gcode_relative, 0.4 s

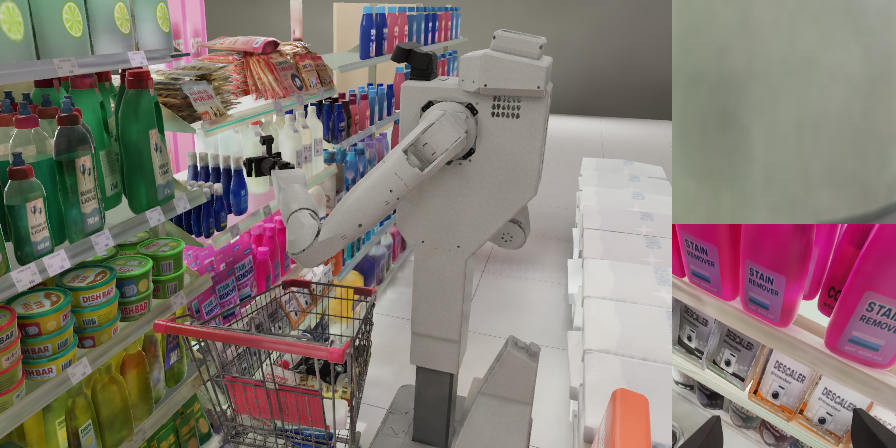R 430 -222 -432, 79 38 -49, 49 -86 12, 51. L 708 -93 -204, 83 -55 -1, -55 -83 1, 89. Camera -331 1674 301, 36 -87 -34, -92 -38 0

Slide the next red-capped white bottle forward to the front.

T1 G91 G1 X0.0 Y0.0 Z0.0 A0.0 B0.0 C0.0 S52.3
T2 G91 G1 X0.5 Y-2.9 Z-0.4 A0.0 B0.0 C0.0 S89.7
